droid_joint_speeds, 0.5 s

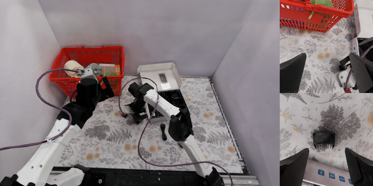R joints 42 146 139 -80 -23 -83, 356 49 53, -20 33 -92, 82 57 2, 72. L joints -20 68 71 -29 -19 -27, 356 222 302, 91 3 -41, 15 -95 28, 85. Camera -86 41 858, 62 -1 -79, 2 -100 2

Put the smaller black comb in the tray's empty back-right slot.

[0.01, 0.01, 0.02, -0.01, 0.00, 0.01, 0.15, 0.00, 0.00, 0.00, 0.00, 0.00, 0.00, 0.00]
